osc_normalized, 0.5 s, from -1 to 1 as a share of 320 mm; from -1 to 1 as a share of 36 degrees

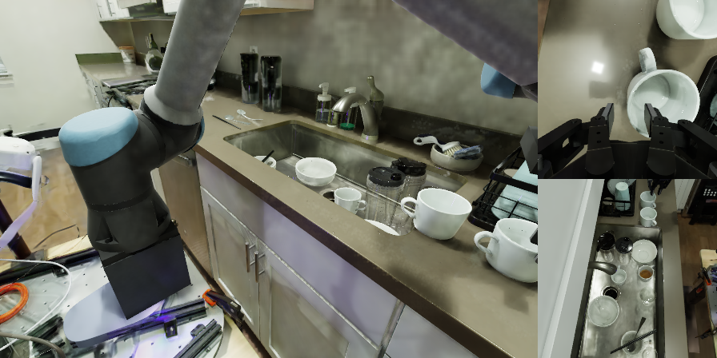R 453 -535 88, 10 4 -99, 94 33 11, 35. Camera -41 -499 362, 54 68 -50, 78 -63 0

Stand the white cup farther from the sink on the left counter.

[0.003, 0.001, -0.028, -0.004, -0.004, 0.010, 1.00]
